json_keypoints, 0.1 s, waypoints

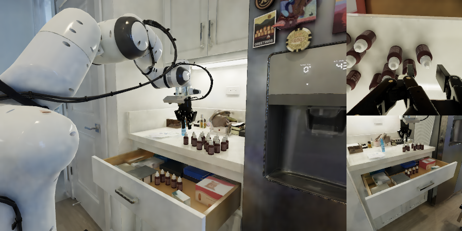R 748 -86 101, 11 -6 -99, 37 93 -2, 36. Camera -183 -369 278, 93 36 -12, 36 -93 0
{"arm": {"points": [735.1, -78.8, 219.7, 737.5, -112.2, 101.0, 758.2, -59.8, 100.1]}}

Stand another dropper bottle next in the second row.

{"arm": {"points": [745.4, -76.5, 216.7, 746.2, -106.9, 97.2, 765.3, -54.0, 97.1]}}
